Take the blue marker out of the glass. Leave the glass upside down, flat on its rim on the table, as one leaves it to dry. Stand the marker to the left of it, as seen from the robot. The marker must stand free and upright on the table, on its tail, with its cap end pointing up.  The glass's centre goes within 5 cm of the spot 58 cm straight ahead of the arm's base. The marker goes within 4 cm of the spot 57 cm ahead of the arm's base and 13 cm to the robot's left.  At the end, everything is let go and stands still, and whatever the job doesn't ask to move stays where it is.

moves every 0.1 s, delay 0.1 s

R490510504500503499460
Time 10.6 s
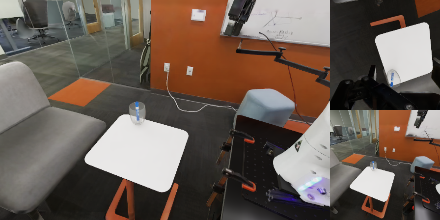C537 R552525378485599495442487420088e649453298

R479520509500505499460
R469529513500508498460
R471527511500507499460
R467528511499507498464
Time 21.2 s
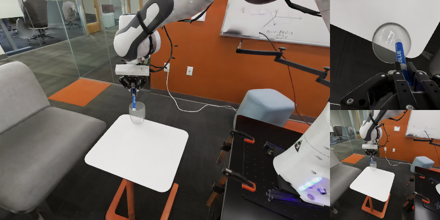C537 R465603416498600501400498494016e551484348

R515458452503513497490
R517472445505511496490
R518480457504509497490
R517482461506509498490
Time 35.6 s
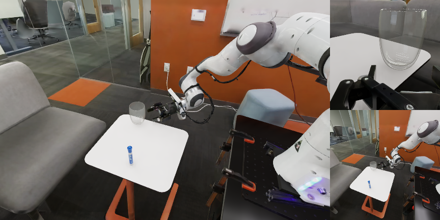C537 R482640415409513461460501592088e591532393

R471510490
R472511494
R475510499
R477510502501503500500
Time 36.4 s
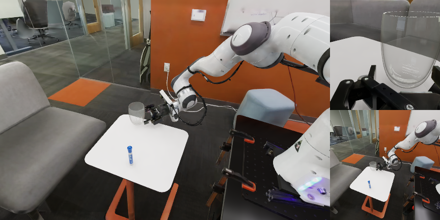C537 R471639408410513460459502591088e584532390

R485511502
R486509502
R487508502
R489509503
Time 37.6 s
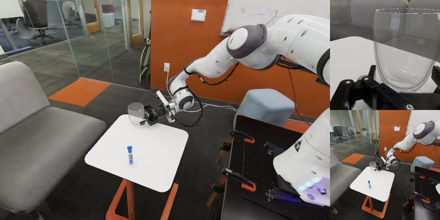C537 R466641408409514460460501592088e580534389

R498501502
hold
hold
R501498500
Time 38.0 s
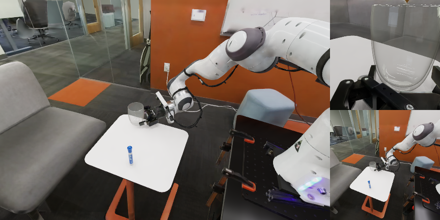C537 R465642409409513462461501592088e580536388

R501498499
R501499498
R502499498
R502499498
R502499498
R502499499
R502499497
R502499495
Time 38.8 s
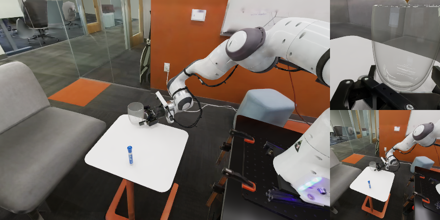C537 R465642409409513461461501592088e580536388

R500499495
R498499494
R497499494
R496499494
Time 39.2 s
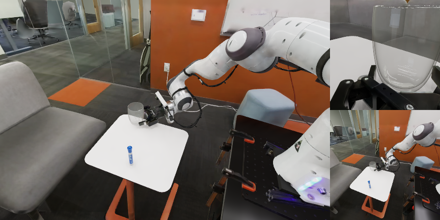C537 R464642408409513461461501592088e580536388

R498500495
R499501495
R500501496501500500460
R500501497501500500460
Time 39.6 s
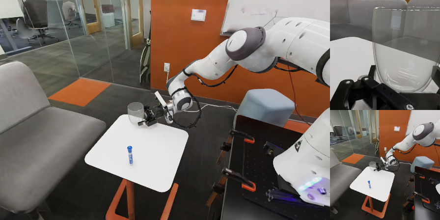C537 R463641407409513461461501592086e580536388

R500501497501500500460e495496498
R500500498501500500460
R501500498501500500460
R501500498501500500460
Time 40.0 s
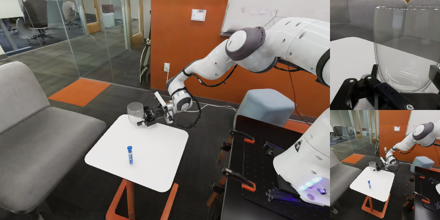C537 R463641407409513461461502592082e579536388

R502500499
R503500499
R503500499
R503500499
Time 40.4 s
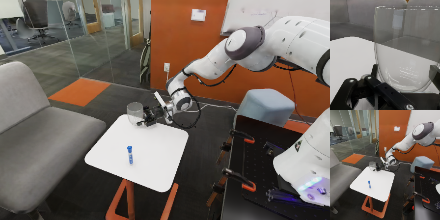C537 R463641407409514462461501592082e579535388

R503500500
R502500500
hold
hold
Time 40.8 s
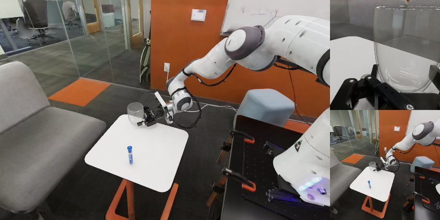C537 R463641407409514461461501592082e578534388

hold
R503480489502493502490
R506459478503487503490
R509450464505480504490
R510446456506476505490
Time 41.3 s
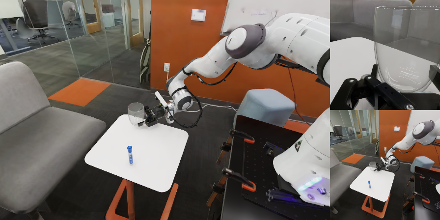C537 R465638403411513456456498590082e578532388

R512454451507475505490
R513465448507475505490
R510476458505480504490
R510479459505480504490
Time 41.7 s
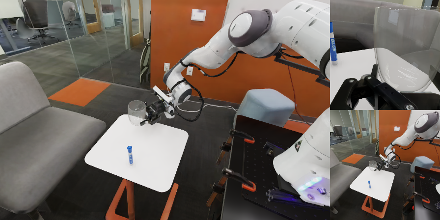C537 R468628390423513438437490577082e577522388

R511479458505479504490
R509480466504482504490
R508478464505481504490
R509477461505479505490
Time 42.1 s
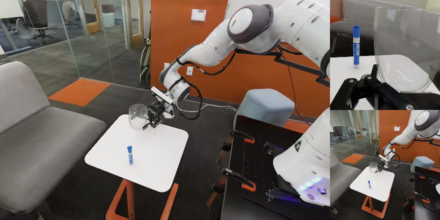C537 R471625379435513425424485564082e575519386

R508479466505482504490
R508479464505481504490
R510478461506480505490
R509480467505482504490
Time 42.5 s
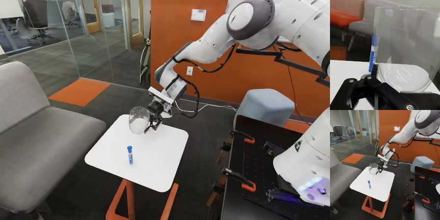C537 R473621368448515416415480549082e572516384

R506483478514483524490
R503487489522484544490
R502489496528485560490
R500489500529485567490
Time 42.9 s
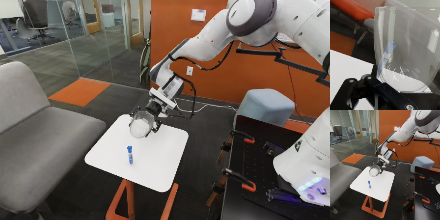C537 R475619361459518411417452529082e570513383

R498490502530486571490
R495492504531487573490
R492494503531487574490e518511512
R490495503531487574490e517513511
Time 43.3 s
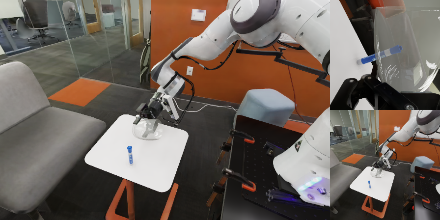C537 R477617361461518410467406495082e574513385

R489496503531487575490
R489495504531487575490
R488495505531488575490
R488494507531488575490
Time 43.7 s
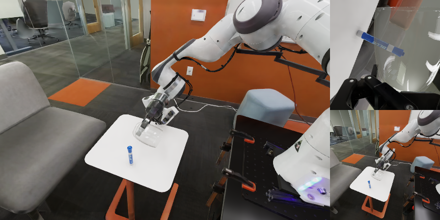C537 R478617359463519409541415466082e577516387

R488494508530489576490
R488493509530488576490
R487503510521493555490
R487512511512498534490
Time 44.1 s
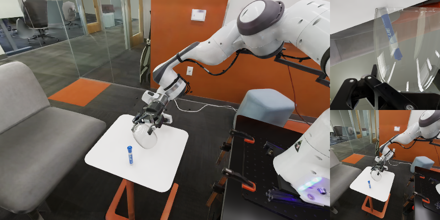C537 R479618359463519409588476459082e582520390

R486512512506501518490
R484511513503502511490e497521499
R483509515503503508490e495518498
R484508515503502506490
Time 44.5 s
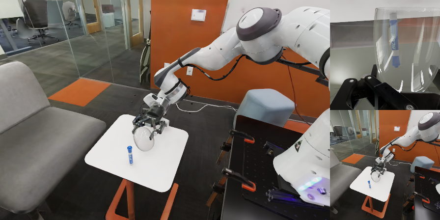C537 R480622358462518409592494461082e584525391

R484507514502502505490
R484507514502502504490
R484509514502502504490
R485512515502502504490
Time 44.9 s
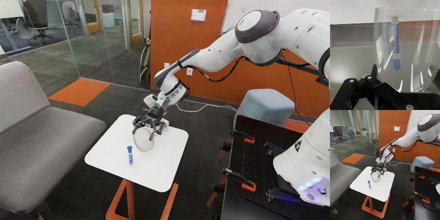C537 R479624359462517409592496460082e583527390

R487515516502502504490
R488517517503502504490
R488519517503502503490e487517493
R488519517504502503490e487514493
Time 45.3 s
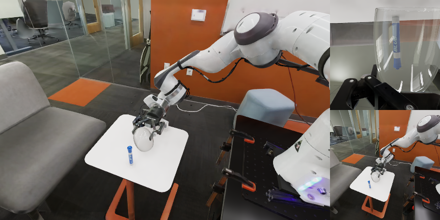C537 R479624359462515409592496461082e583528390

R488519516505502503490
R488519515506502503490
R488519514506503503490
R488519514506503502490
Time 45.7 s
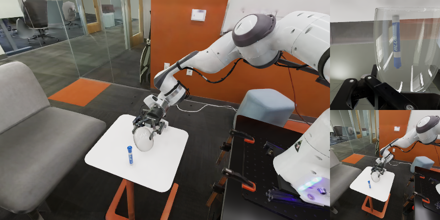C537 R479624360462514409592495461082e582529390

R488519514506503502490
R488519514506502502490
R488519514506502502490
R488519514506502502490
R488519514506502502490
R488519514506503502490
R488519514506503502490
R488519514506503502490
R500500500500500500490
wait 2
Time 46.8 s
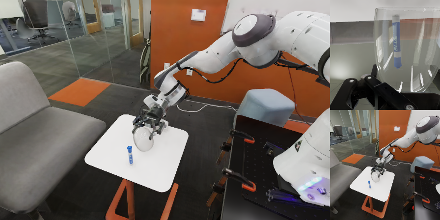C537 R479624359462513408592495461082e581529390

R498500503
R497500505
R497500506
R497500506
R498503505504502501490
R499506504506502502490
R500509502508503503490
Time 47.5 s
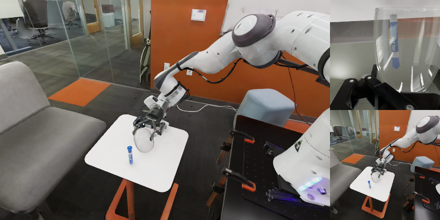C537 R480624359462513408592494461082e582528390

R502511500509503503490
R502513501507503502490
R501516502506503502490
R501516502505503501490
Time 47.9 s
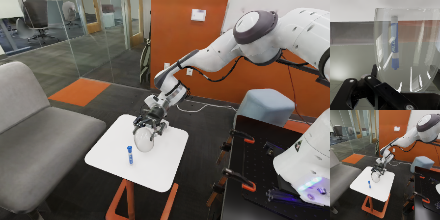C537 R480624359462516409592498461082e582526390

R500516502504503501490
R500516502504503500490
R499516502504503500490
R499516501504503500490
R499516501504503500490
R499516501504503500490
R499516501504503500490
R499516501504503500490
R499516501504503500490
R499516501504503500490
R499516501504503500490
R499516501504503500490
R499516501504502500490
R501519505504502500490
R503523509504502500490
R505522515504502500490
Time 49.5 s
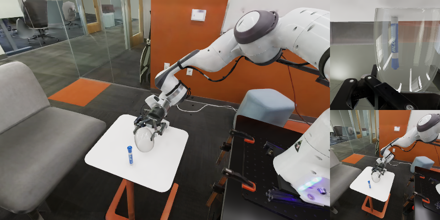C537 R480624359461516409592498460082e583526390

R507522519504502500490
R508521521504502500490
R508518519504501501490
R506515515503500501490
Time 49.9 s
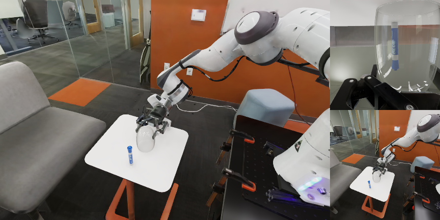C537 R482626364459517410591498458082e584526391

R504514510503500501490
R504514509
R505514509
R504509508
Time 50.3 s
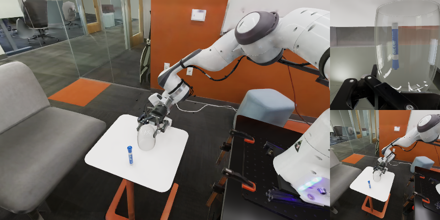C537 R483626366459518411591498458082e584526391

R504505507
R504505506
R503505505
R503505504
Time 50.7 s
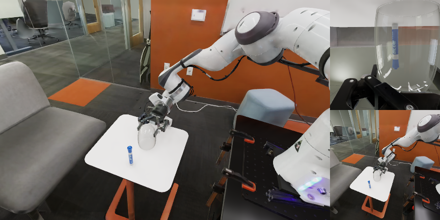C537 R483626367458518411591498458082e585526391

R503505504
R503505504
R503505504
R503505503
R502505502
R501505501
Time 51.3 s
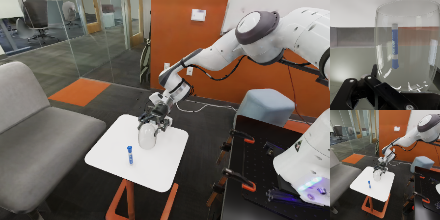C537 R484626367459518411591499458082e585526391

R501505501
R500505501
R500505501
R500505501
R500505501
R500505501
R500505501
R500505501
R499503503
R497500505
R497500505501500501514
R497500504500500501507
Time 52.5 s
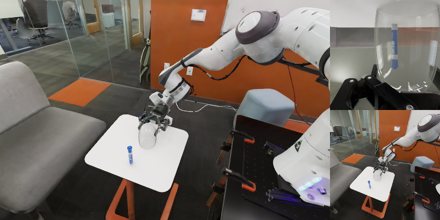C537 R484626368459519411591499458082e585526391

R497500502500500501507
R496499500
R494496498
R493495496
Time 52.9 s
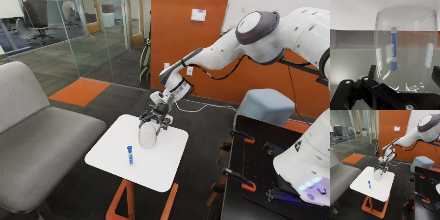C537 R485627370460521411591500459088e585526391

R493495496
R493495496
R494496497
R496497499
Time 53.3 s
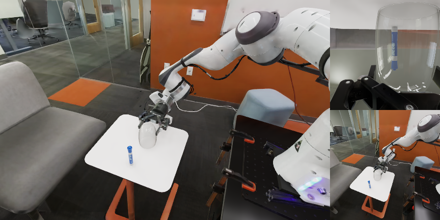C537 R484626369460520411591501459088e585526391

R497498500
R500491505
R503485508
R507465515
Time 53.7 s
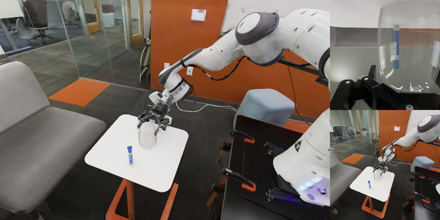C537 R483626369459519411591501458088e585526391

R512446521
R517431526
R521423527500499497500
R521442516500498496500
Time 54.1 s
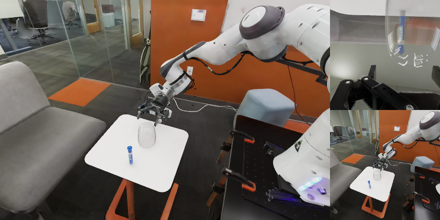C537 R483614376457517411590503457088e588522392

R519465504500498496500
R515484494500498496500
R512494490499499496500
R511497491499499496500
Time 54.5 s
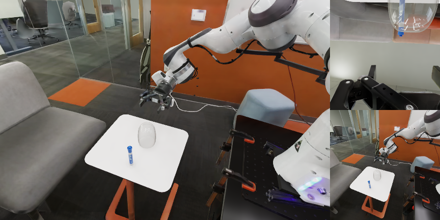C537 R485603381458518411591503458088e591513392

R510496494499500496500
R509496497500500497500
R507496500
R505497501
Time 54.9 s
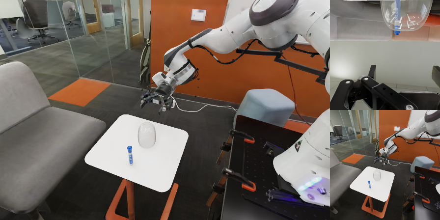C537 R487602378459517410591501458088e591512392

R502499501
hold
R498503500
R497504500
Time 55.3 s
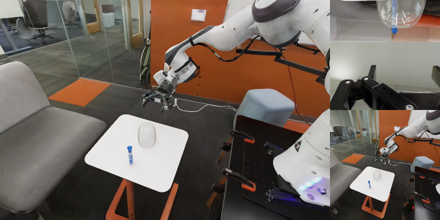C537 R489601379459519411591500459088e592510392

R497504500
R496503500
R497502500
R497502500
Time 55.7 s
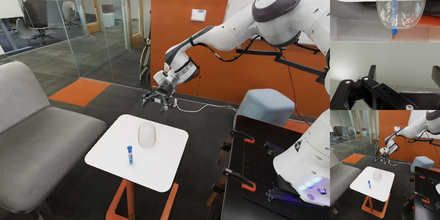C537 R488601379459519411591500458088e592510392

R497502500
R497502500
R498501500
R498501501
R499501502
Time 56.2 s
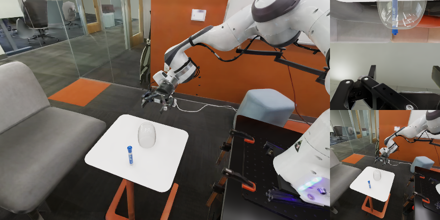C537 R488602378459519411591500458088e592510392

R499501502
R499501502
R499501502
hold
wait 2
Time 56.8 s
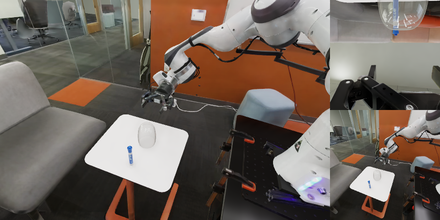C537 R488602379459519411591500458088e592510392

hold
hold
hold
hold
